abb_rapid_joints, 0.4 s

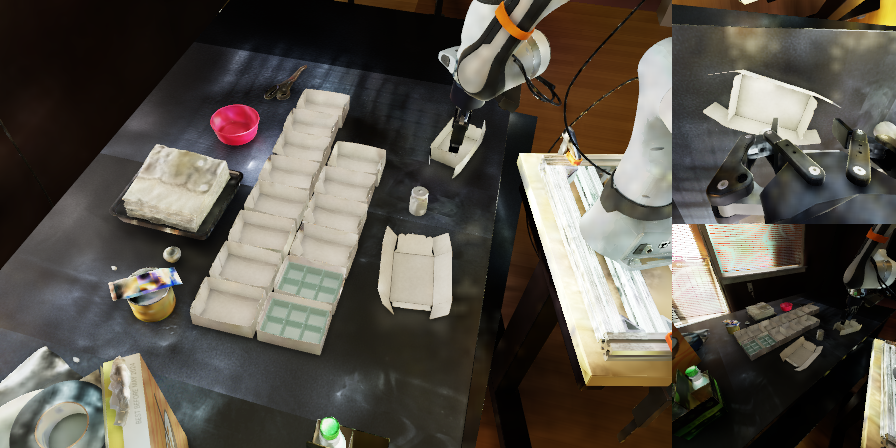R joints 2 7 -40 -159 18 165 -38, 290 -259 73, 3 -1 -100, 29 96 0, 74. Camera 580 717 916, -1 -65 -76, -100 1 0
MoveAbsJ [1.9,6.6,-40.3,-158.9,18.5,165.3,-38.3], vmax, fine, tool0;
g_MoveTo 73.7;

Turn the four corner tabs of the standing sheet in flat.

MoveAbsJ [12.5,13.6,-44.8,-152.8,27.2,160.7,6.8], vmax, fine, tool0;
g_MoveTo 82.7;
